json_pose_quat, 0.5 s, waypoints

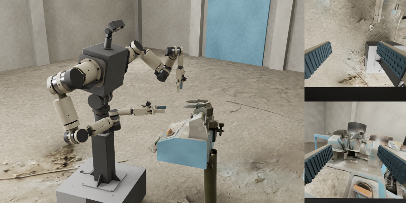R 469 -150 983, 97 23 12, 21 -97 14, 76. L 384 448 900, 0 0 -100, 1 -100 0, 76. Camera 983 -1730 1634, -33 88 -34, 94 35 0
{"right": {"position": [0.469, -0.150, 0.983], "rotation": [0.035, -0.652, -0.121, -0.747], "gripper": 0.076}, "left": {"position": [0.384, 0.448, 0.900], "rotation": [0.002, 1.000, 0.005, 0.000], "gripper": 0.076}}

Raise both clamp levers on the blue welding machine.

{"right": {"position": [0.479, -0.075, 0.968], "rotation": [0.003, -0.706, -0.001, -0.709], "gripper": 0.061}}
